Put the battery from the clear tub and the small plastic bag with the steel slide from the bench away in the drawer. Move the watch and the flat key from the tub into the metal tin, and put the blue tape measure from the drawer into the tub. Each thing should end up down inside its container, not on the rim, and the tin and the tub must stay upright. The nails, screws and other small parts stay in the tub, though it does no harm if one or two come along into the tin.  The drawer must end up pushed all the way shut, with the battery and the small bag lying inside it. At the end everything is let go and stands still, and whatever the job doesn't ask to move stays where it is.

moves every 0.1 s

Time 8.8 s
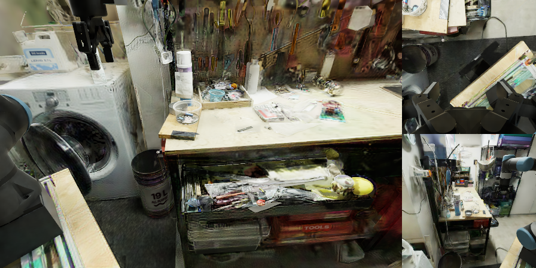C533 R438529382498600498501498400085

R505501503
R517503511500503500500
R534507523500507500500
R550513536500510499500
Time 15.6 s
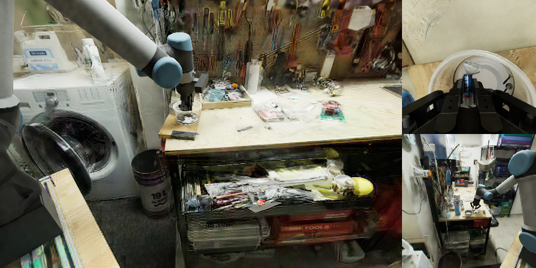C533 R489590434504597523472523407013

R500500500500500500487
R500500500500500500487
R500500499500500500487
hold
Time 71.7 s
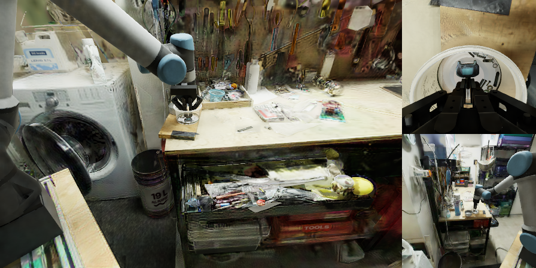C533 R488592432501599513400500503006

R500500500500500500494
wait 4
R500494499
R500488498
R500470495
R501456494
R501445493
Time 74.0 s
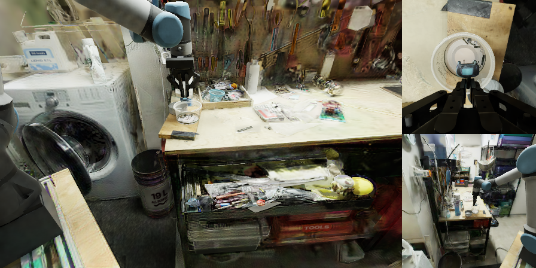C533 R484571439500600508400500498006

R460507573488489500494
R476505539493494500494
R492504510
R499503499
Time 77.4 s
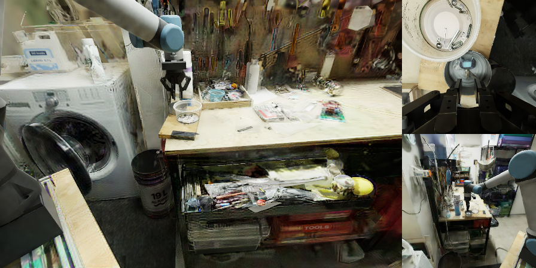C533 R476577452499600499401499485026

R501458501501485499540
R501480501501494499535
R501496501501500499522
R501497500500500500509
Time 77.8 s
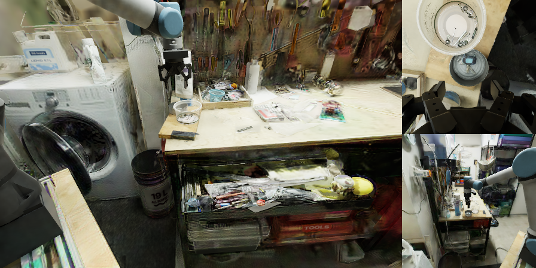C533 R476570452500600500403500476068

R500498500
R500498500
R500498500
R500498500
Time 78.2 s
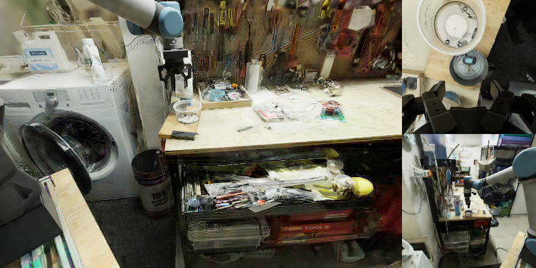C533 R476570452500600500403500476068

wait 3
R502499500
R505500499500498500500
R510500498500495500500
R515502496500491500500
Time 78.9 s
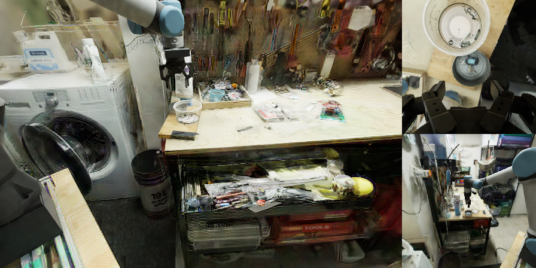C533 R478569452500600500404500472068

R520503495500489500500
R524505493500486500500
R529506491500485501500
R532507489499482501500
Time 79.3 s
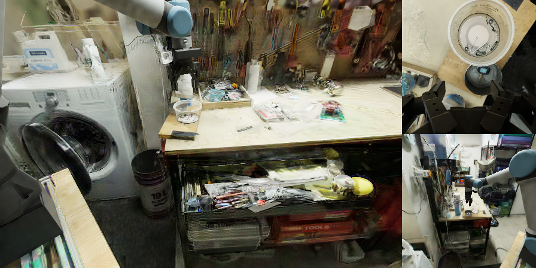C533 R487569449500600500410500456068

R535507488499481501500
R537507486500479500500
R539507484500478500500
R540508482500477500500
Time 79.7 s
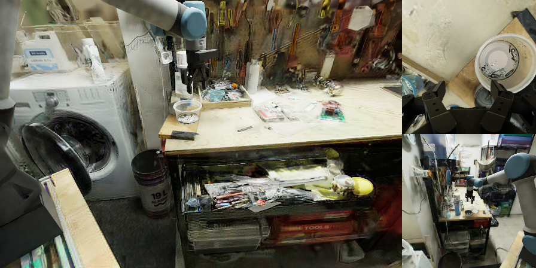C533 R500570445501600500425501434068

R541509481499476501500
R542510479499476501500
R541510478500476501500
R540510476500477500500
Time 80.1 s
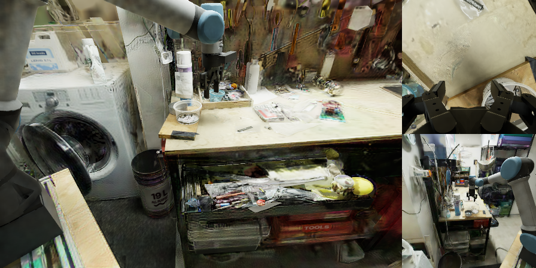C533 R515572437500600500448501414068

R539510475500477500500
R538510475499477500500
R536510475499478501500
R533510476499479501500
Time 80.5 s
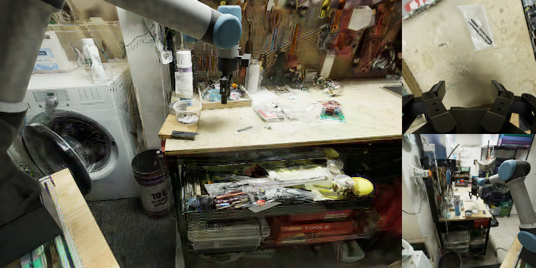C533 R529574428501600500475500403068

R530510477500481501500
R527509478500483501500
R524509480500485501500
R520508482500487501500
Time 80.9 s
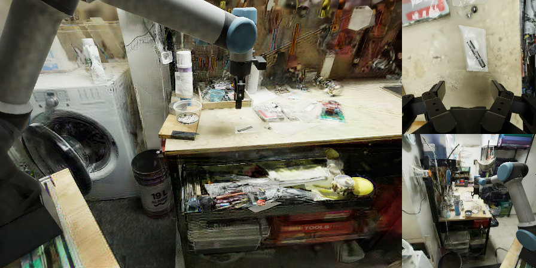C533 R538576421500600500496500400068

R515508485500489500500
R511507489500492501500
R507507493499495501500
R503506497
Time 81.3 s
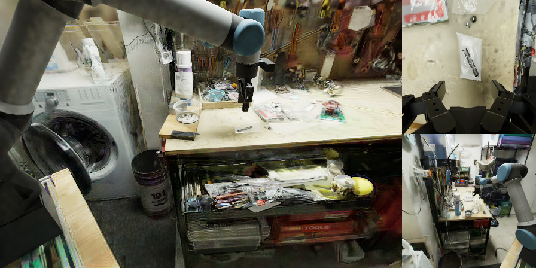C533 R542576418500600500505500400068

R501505498
R500505499
R500505500
R499505500
R499505500
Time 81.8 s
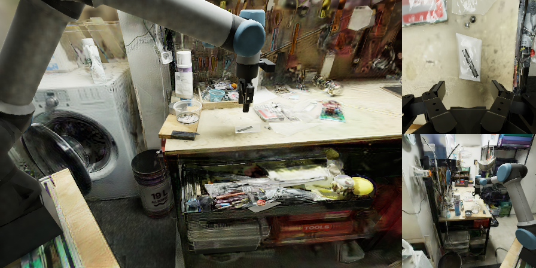C533 R542577417500600500505500400068

R499504500
R500503500
hold
hold
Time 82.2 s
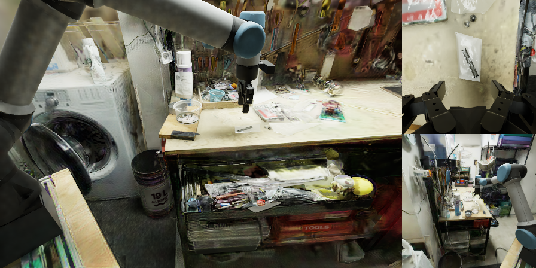C533 R542578417499600500505500400068

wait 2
R507522500
R517564499
R521581498500499500500
R513553498
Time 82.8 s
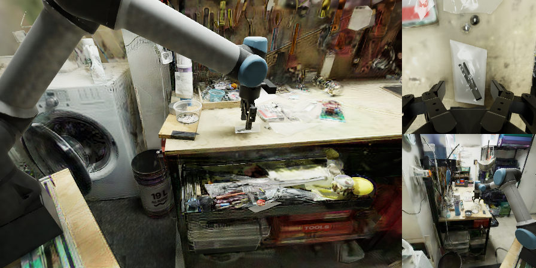C533 R547597417499600500506500400068

R504516499
hold
hold
hold
R501499499501500499460
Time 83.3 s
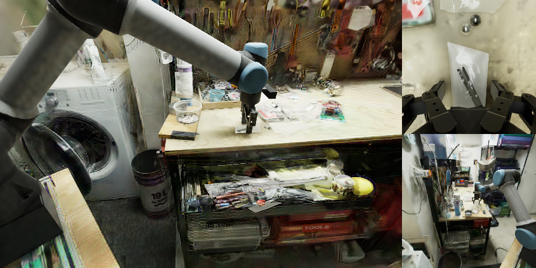C533 R547600417499600500506500400066

R501499499501500499460
R500499500500500500460
R498497500500500500460
R499498501500500500460
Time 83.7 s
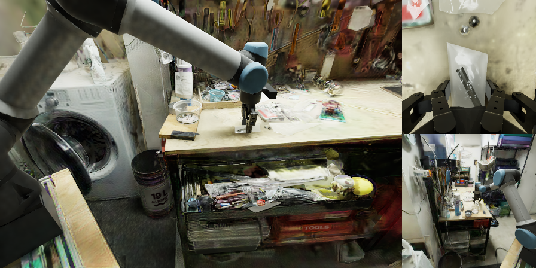C533 R547599417500600500506500400051

R499498500500500500460
hold
hold
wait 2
R499494501
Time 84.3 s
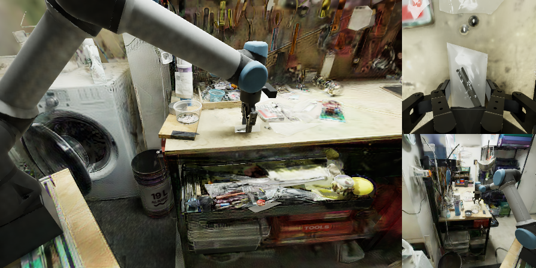C533 R547599417500600500506500400051

R499488501
R500475501
R501465501
R501472501
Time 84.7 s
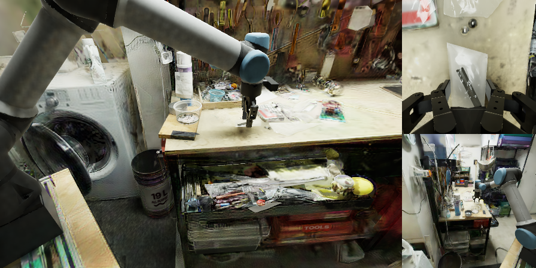C533 R547591417499600500506500400051

R500485501
R500496501
R500496501
R500496501
R500496501
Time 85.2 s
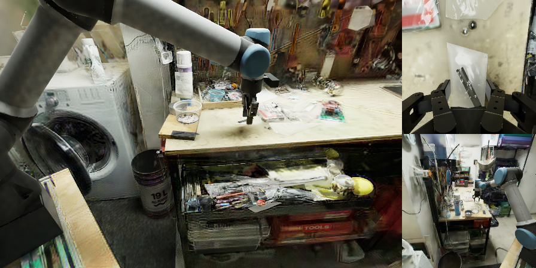C533 R547589417499600500506500400051

R500497501
R500499500
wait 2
R500500492
R497501470502500501490
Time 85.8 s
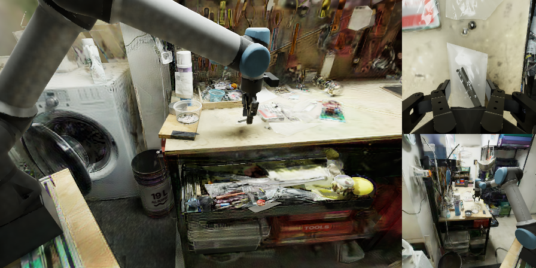C533 R547589415500600500506500400051

R490503440504500501490
R481505415506499501490
R471507404507499501490
R463508405508499501490
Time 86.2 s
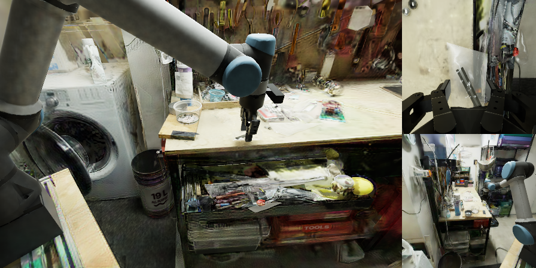C533 R539591386498600507507507401051

R459508417507500500490
R461506435506500499490
R473504459504500499490
R487502481
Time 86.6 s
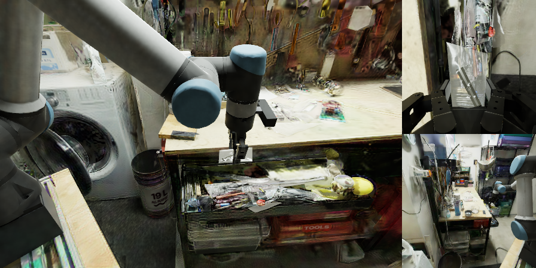C533 R527592365499599514507514401051

R497501495
hold
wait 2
R502516500501500500490
R507551500506500501490
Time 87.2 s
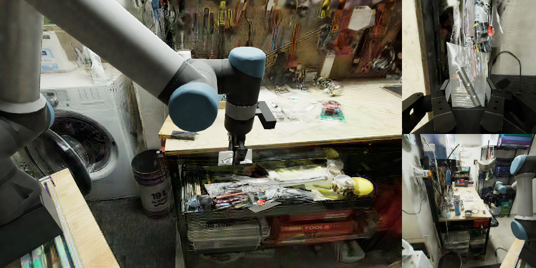C533 R527595364499599515508515401051

R508594501511500502490
R502619501515500502490
R493615502515500501490
R490583502511500501490
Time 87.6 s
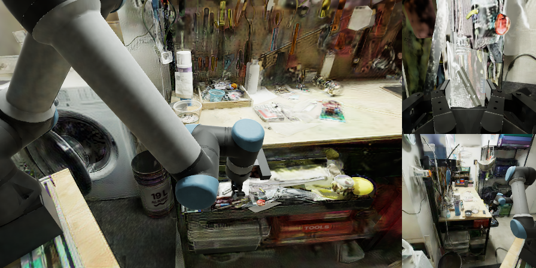C533 R529629365498595530507530405051

R493542501505500501490
R496513500
R498503499
R498503500
R499502500
R499502500
R499502500
hold
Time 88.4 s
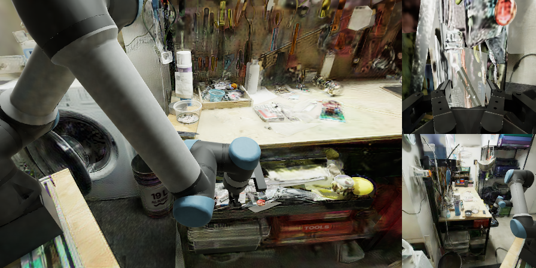C533 R527639365497594534507534406051

hold
R500501500500500500514
R500501500500500500508
R500500500500500500508
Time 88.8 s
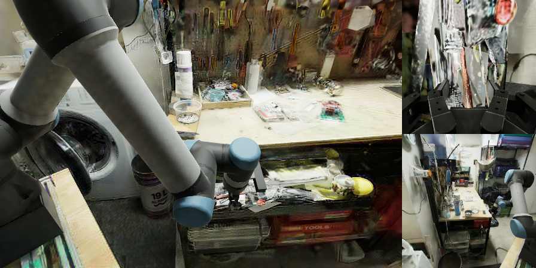C533 R527639365497594534507534406057

hold
hold
hold
hold
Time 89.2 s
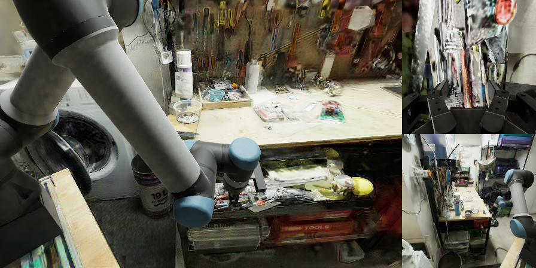C533 R527639365497594534507534406059

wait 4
R500494500
R500488500
R500482500
R501481500
R491470498492500499485
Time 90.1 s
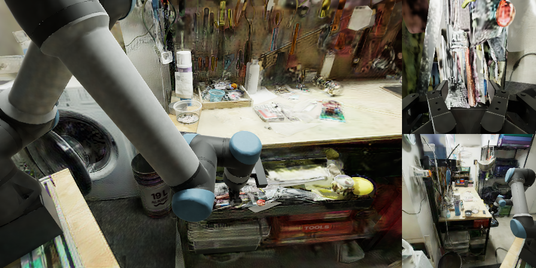C533 R526634365497594533507533406058

R481459497484500498485
R483467497486500499488
R493484499494500499500
hold
